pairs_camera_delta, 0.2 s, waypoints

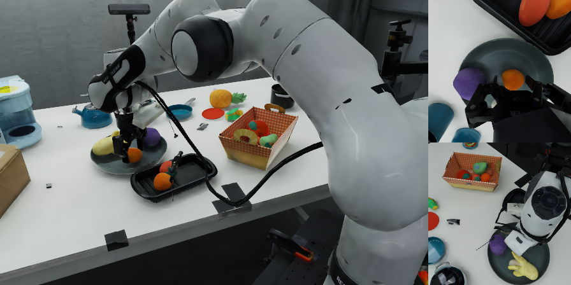R -264 43 1072, 1 86 51, -39 47 -79, 80. Camera 602, 0 -86 -50

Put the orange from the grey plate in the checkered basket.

position x=-1 y=+2 z=+3 rotation rx=-0.2 ry=-0.4 rz=+0.3 grip=-54
